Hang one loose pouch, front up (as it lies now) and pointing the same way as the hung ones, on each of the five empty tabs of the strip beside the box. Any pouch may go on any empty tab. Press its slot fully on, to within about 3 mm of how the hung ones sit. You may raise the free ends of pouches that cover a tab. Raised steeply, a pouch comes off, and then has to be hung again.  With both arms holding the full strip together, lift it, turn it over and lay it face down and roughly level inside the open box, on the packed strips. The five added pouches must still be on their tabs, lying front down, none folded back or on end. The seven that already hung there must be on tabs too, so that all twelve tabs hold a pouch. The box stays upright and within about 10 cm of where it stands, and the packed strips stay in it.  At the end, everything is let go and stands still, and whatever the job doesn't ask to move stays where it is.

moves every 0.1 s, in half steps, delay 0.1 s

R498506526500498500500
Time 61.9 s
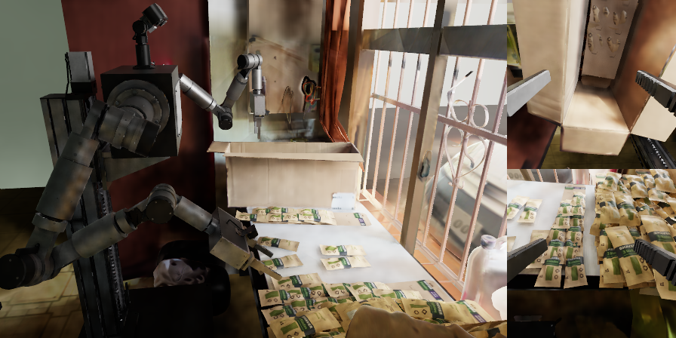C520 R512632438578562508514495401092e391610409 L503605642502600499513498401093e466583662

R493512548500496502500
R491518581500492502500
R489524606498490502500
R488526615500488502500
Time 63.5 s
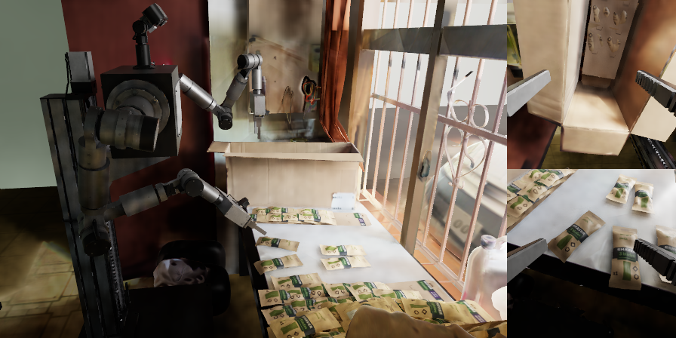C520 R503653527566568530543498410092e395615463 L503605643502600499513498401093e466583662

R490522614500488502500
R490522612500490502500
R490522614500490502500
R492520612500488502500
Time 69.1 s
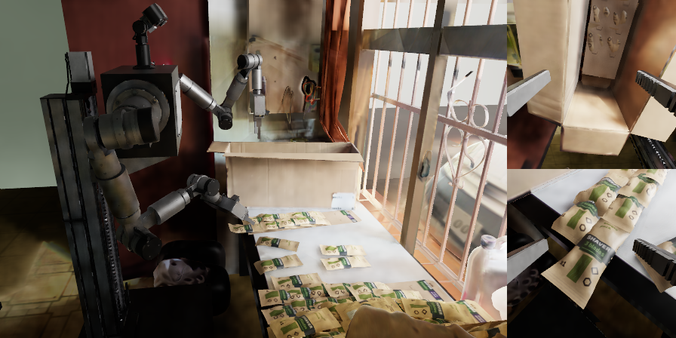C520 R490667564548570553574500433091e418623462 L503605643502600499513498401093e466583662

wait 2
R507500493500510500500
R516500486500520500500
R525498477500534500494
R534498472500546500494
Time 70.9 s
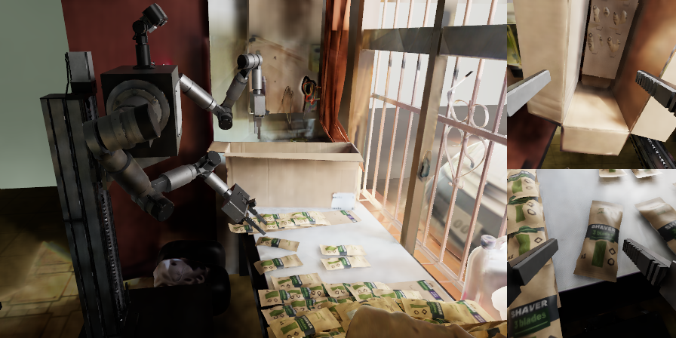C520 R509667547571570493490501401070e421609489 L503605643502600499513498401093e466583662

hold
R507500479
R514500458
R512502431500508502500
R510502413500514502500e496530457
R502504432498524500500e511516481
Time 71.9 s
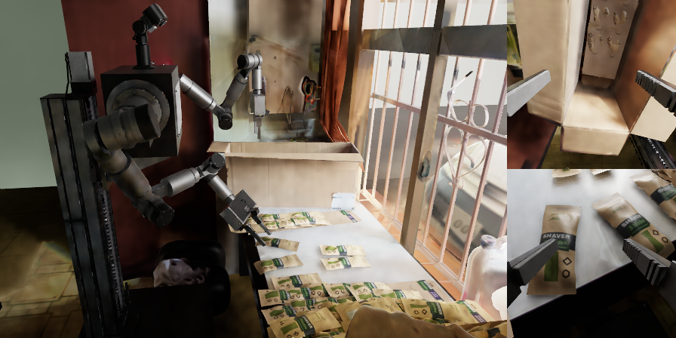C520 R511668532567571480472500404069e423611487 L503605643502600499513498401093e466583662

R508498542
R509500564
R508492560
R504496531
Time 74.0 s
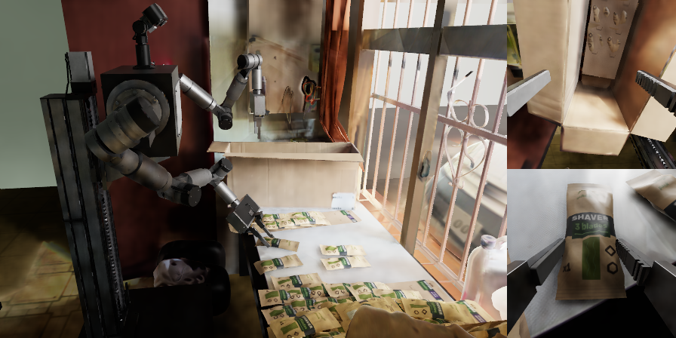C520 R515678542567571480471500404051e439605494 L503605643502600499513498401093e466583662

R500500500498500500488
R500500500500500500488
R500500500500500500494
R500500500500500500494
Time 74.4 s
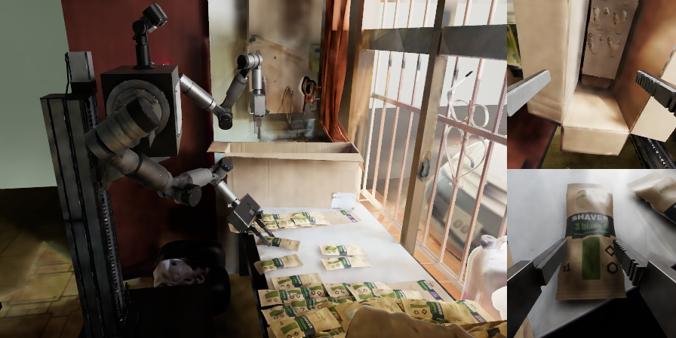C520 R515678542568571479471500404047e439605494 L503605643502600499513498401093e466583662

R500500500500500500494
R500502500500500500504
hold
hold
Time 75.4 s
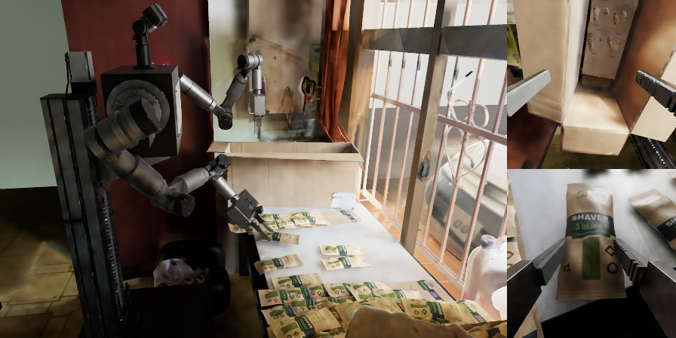C520 R514672542569572487483499401048e435611487 L503605643502600499513498401093e466583662

R483506490499456506500e482554413
R484508488499454506500e492548410
R485508490499452506500
R485506490501454506500
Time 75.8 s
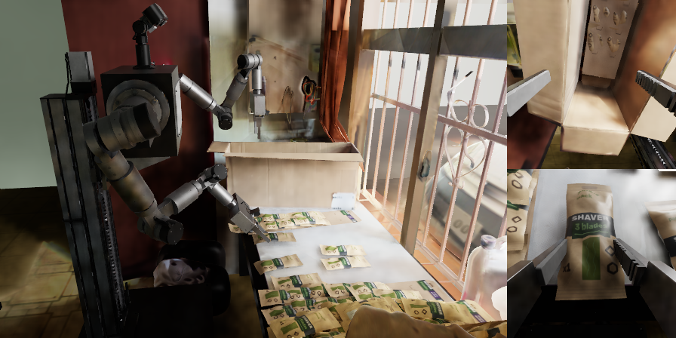C520 R511673541566575511518498402048e430622469 L503605643502600499513498401093e466583662

R485506490499454506500
R485506490499454506500
R485506490499454508500
R491504493499464506500
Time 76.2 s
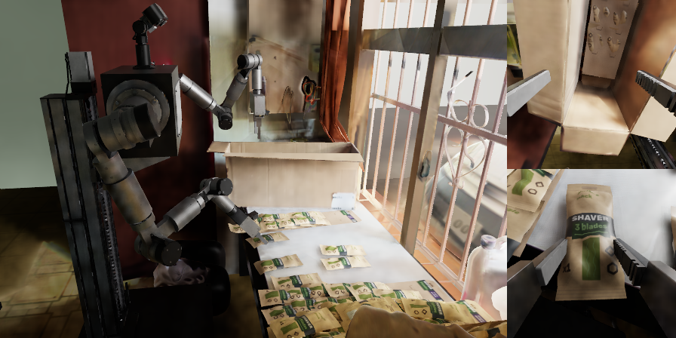C520 R506675539553578532553499415048e433627453 L503605643502600499513498401093e466583662

R495504493499474504500
R497502495500486500500
hold
hold
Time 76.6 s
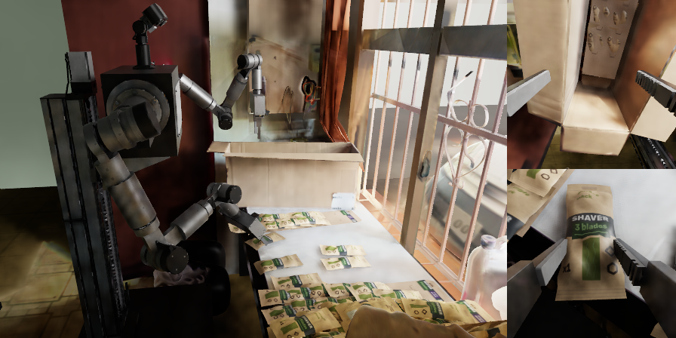C520 R506675538546579540566500425048e439628445 L503605643502600499513498401093e466583662

hold
hold
R498504512500504500500
R497506522502508498500
R496502528
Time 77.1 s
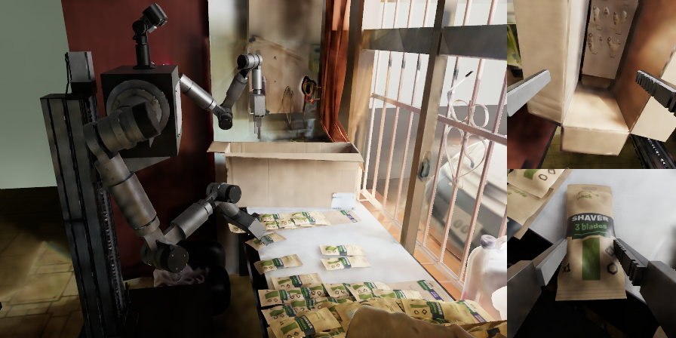C520 R506675539548579539564500423048e438628447 L503605643502600499513498401093e466583662

R496500528
R496500530
R496498532
R494494527500506498500
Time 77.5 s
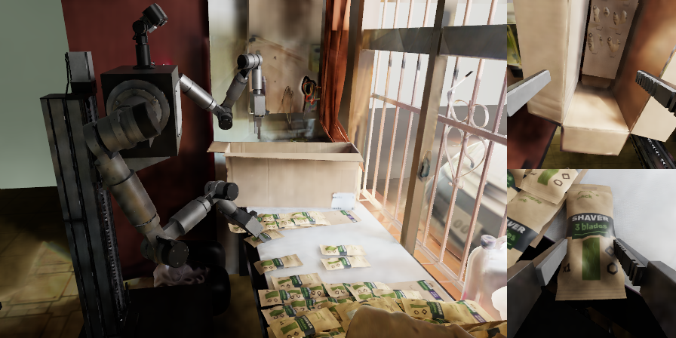C520 R504676546548579539563500422048e437627452 L503605643502600499513498401093e466583662

R494490525503512496500
R489488535503520496500
R484492542503528496500
R485492548503530496500
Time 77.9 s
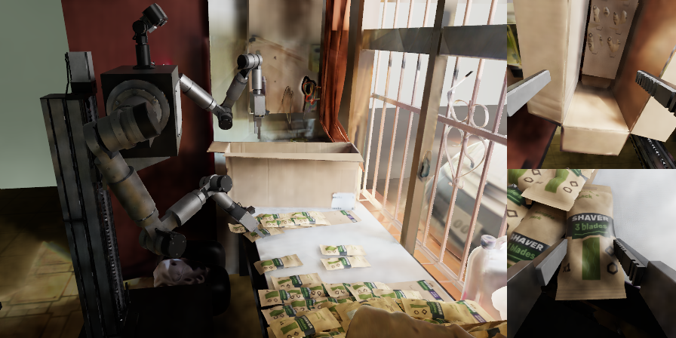C520 R503674552555577533552500415048e433624462 L503605643502600499513498401093e466583662

R488496545500528498500
R488496545500528500500
R490496545500528500500
R508494544498522502500
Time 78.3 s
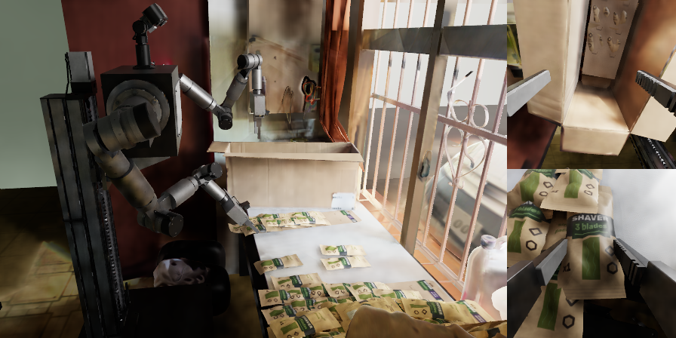C520 R500675561561576521531500405048e429617478 L503605643502600499513498401093e466583662

R527494536497514504500
R522498519500506502500
R507500507500502502500
hold
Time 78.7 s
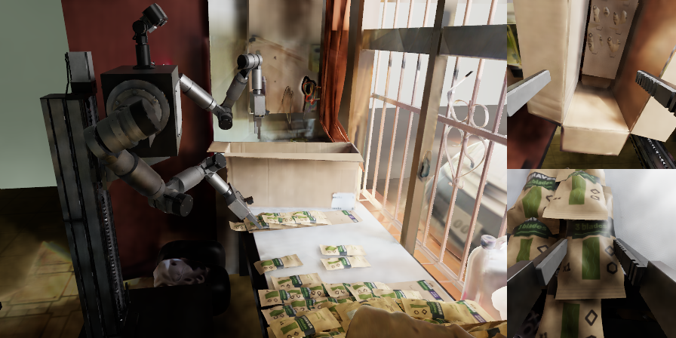C520 R504674567562578514522500403048e433610489 L503605643502600499513498401093e466583662

hold
hold
hold
R500498498
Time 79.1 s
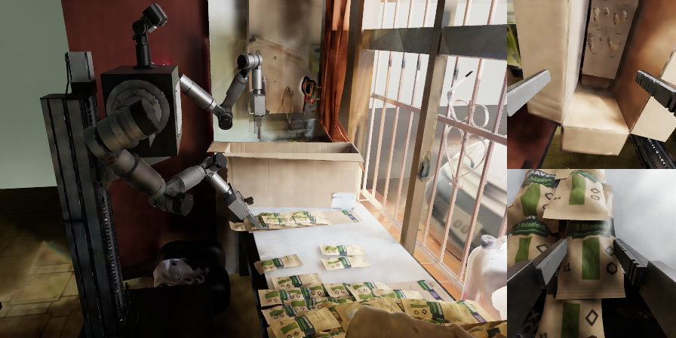C520 R504674567561578513522499402047e434609490 L503605643502600499513498401093e466583662

R500496498
R500496512500504502500
R502496529499506504500
R503498521
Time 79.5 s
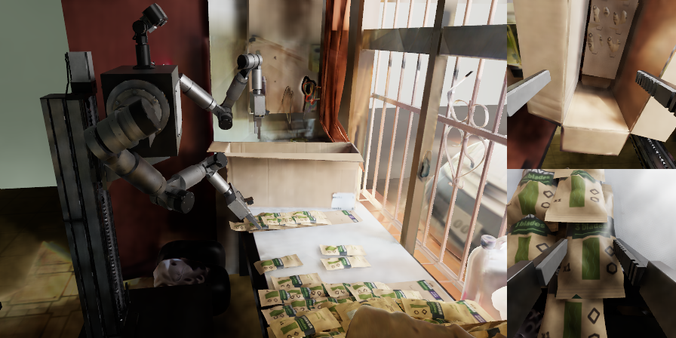C520 R504674568560579512520499402047e435608492 L503605643502600499513498401093e466583662

R507498507500500502500
R504502501e520500499
Re515502496
hold
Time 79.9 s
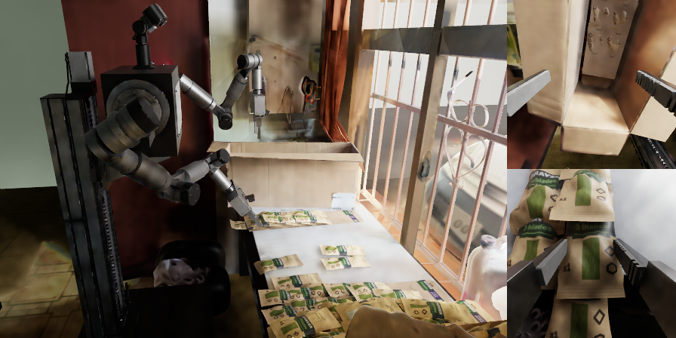C520 R504674571559580512519500402047e438605495 L503605643502600499513498401093e466583662

hold
hold
R500498498
hold
R501500504
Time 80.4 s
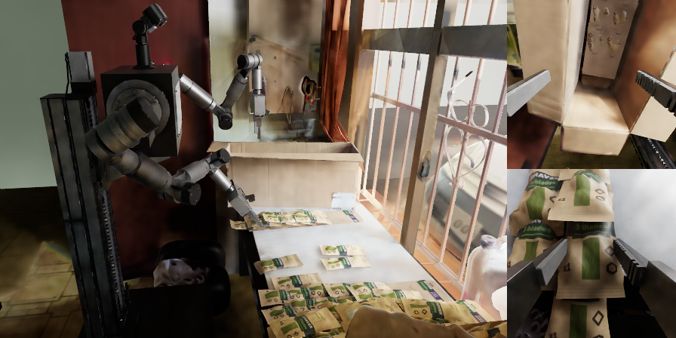C520 R505673571559580512519500402047e439605494 L503605643502600499513498401093e466583662

R503500510
R503500508
R505502505500500502500
Re516498498
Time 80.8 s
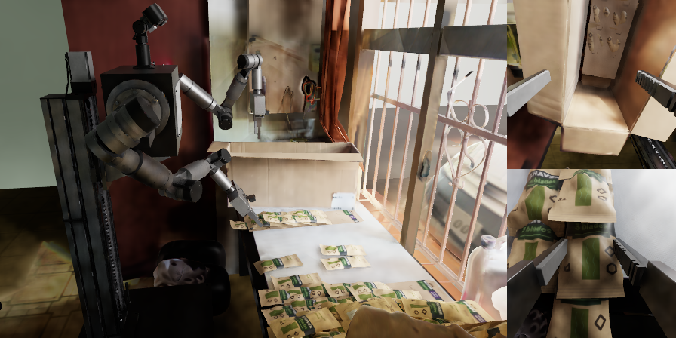C520 R505674571559580511519499402047e440603496 L503605643502600499513498401093e466583662

Re513502496
hold
hold
hold
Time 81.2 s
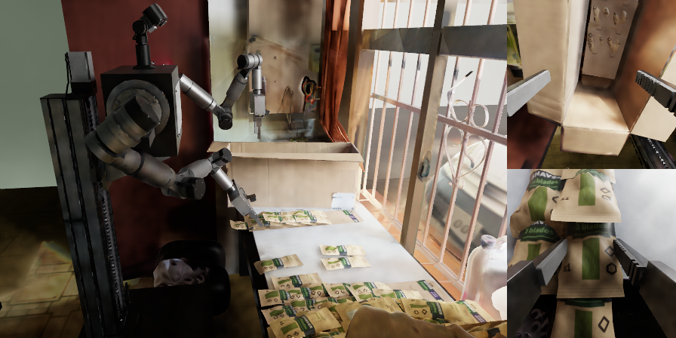C520 R505674572558580511519500402047e442603496 L503605643502600499513498401093e466583662

hold
R498500500
R498502502500500502500
hold
R500502500499500504500
hold
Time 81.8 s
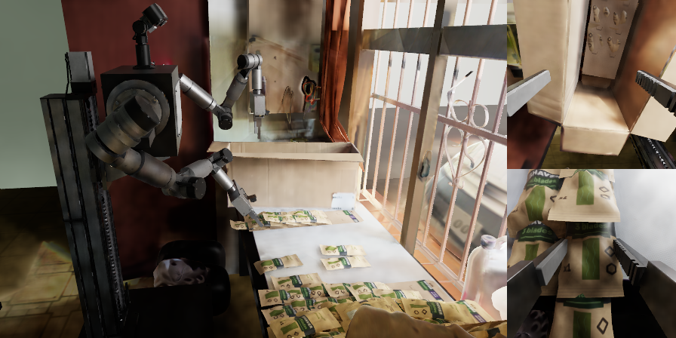C520 R506675572558581511519500402047e442603496 L503605643502600499513498401093e466583662

hold
hold
hold
R498500502
R495500503499500504500
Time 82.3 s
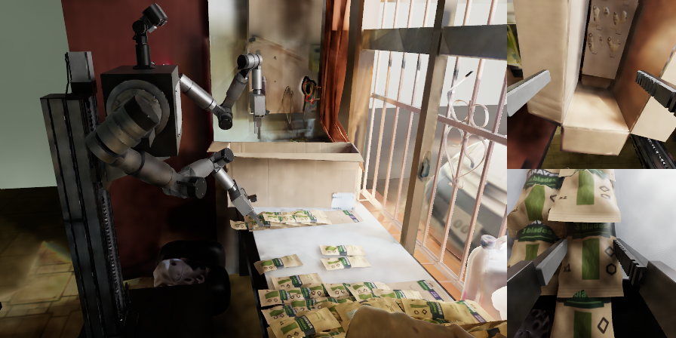C520 R505675572557582511519500402047e442602496 L503605643502600499513498401093e466583662

R495502503499500506500
R497502504499500506500
hold
hold
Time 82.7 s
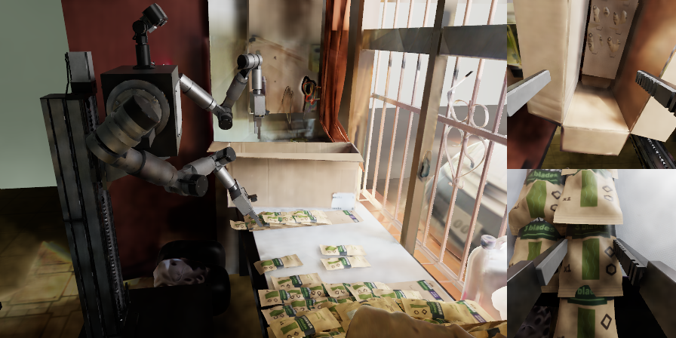C520 R505675573554584510519500402047e443601497 L503605643502600499513498401093e466583662

hold
hold
R500500500500500500514
R500500502500500500510
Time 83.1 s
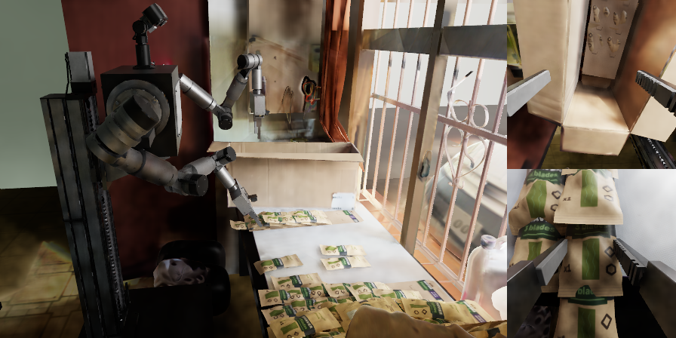C520 R505675573554584510519500402050e443601497 L503605643502600499513498401093e466583662

hold
hold
hold
hold
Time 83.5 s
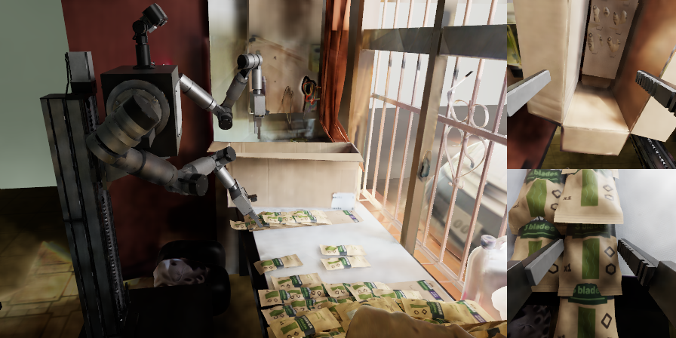C520 R505675573554584510519500402058e443601498 L503605643502600499513498401093e466583662

R500486500
R500472500
R500462500
R500456500
R499472482497480490484
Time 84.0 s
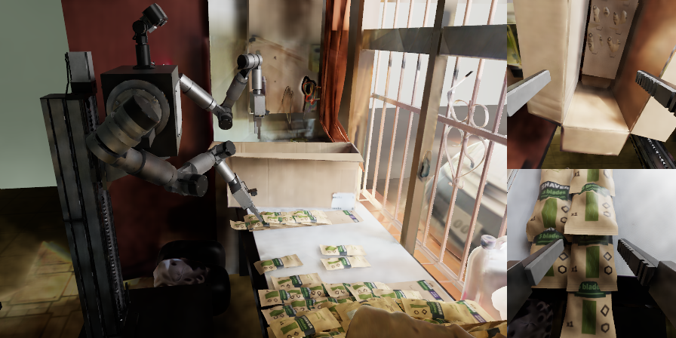C520 R505668573554583511519500402058e443602496 L503605643502600499513498401093e466583662

R493494461495460477484
R491510448493456477476e493588390
R493508451491454477481e508572388
R504518458491454479476
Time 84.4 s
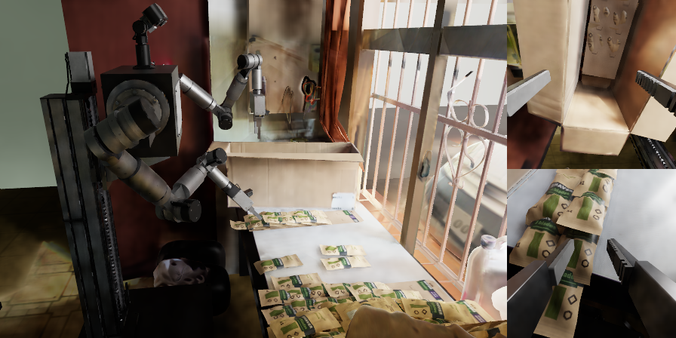C520 R504665566561575524546491412032e441616480 L503605643502600499513498401093e466583662

R511530465488454482483
R512534471488456484480
R513532478490458484486e511522425
R516524490493472489500e498512459
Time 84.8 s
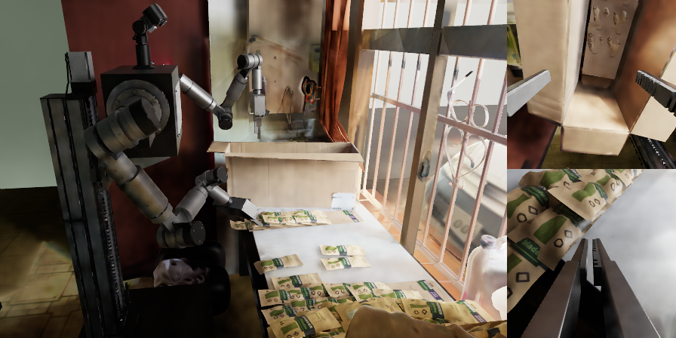C520 R505671560560569540572476434002e445624461 L503605643502600499513498401093e466583662

R516518504497484494500
R515516510497486494500
R514514512497486495500
R509508505498492498500e496500501
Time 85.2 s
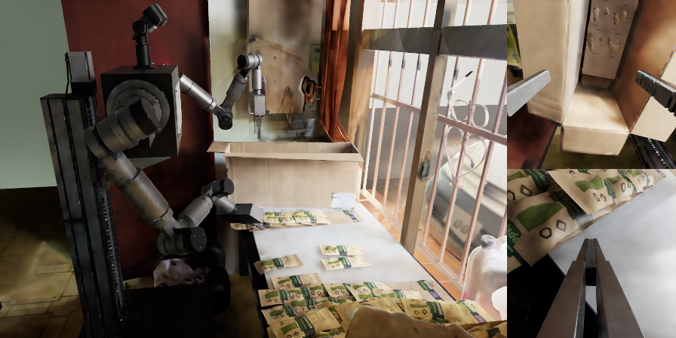C520 R508675560557568546579470446000e447625455 L503605643502600499513498401093e466583662

R504500501e483502504
hold
hold
hold
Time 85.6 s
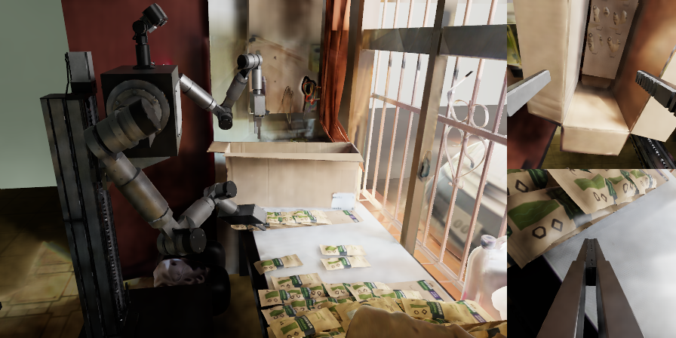C520 R509676561557567547580469448000e447625456 L503605643502600499513498401093e466583662

hold
R506502513
R511504526
R510494528
R507486523e490492529
R506482515e487496522
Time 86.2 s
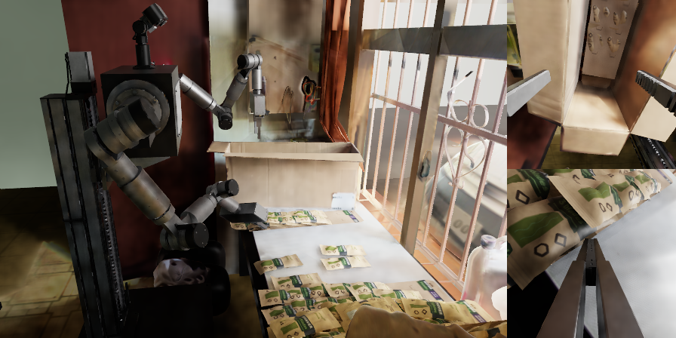C520 R511675565557567547580469448000e448624460 L503605643502600499513498401093e466583662

R505482509
R507482507512514504500
R509482507525526506500
R511490510525524506500
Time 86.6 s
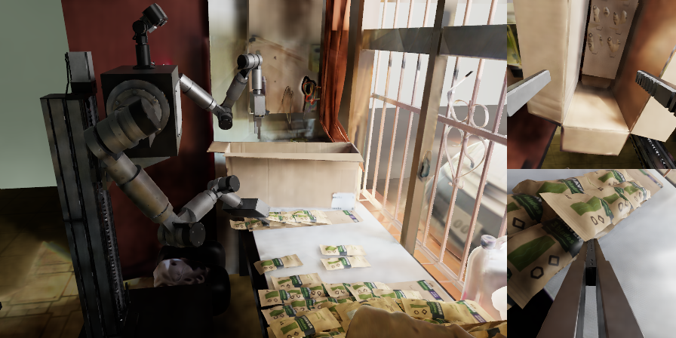C520 R513671567559565547576474440000e445623463 L503605643502600499513498401093e466583662

R513498510523520505500
R511500510518514504500
R507500505512510504500
R504500503506504501500
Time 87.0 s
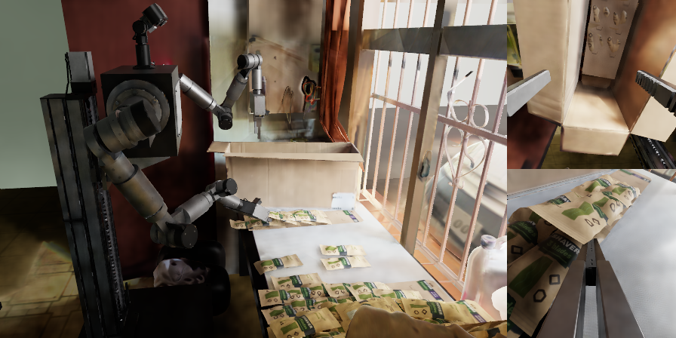C520 R515670569563560549568487428000e440623465 L503605643502600499513498401093e466583662

hold
hold
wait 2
R505498507506506503500
R510500514509510505500
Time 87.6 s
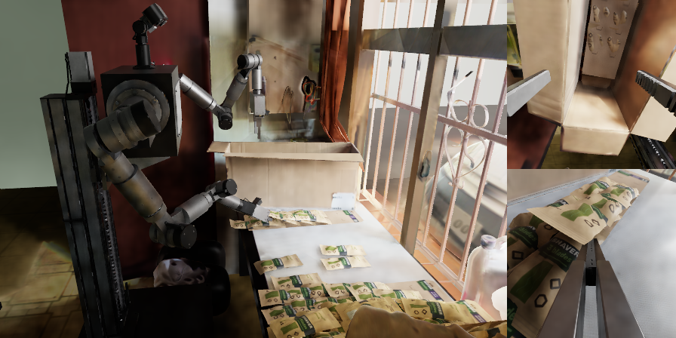C520 R516670570564559549566490426000e440623466 L503605643502600499513498401093e466583662

R513498524515514510500
R518498531520518513500
R524502528513510506500
R527504524
